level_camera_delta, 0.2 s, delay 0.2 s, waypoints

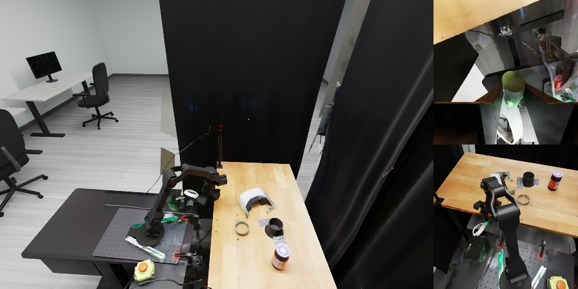R -92 1015 869, -32 94 12, -36 -1 -93, 22. Camera 1076, 0 56 83, 100 0 0

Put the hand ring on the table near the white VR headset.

R539503485500526499478
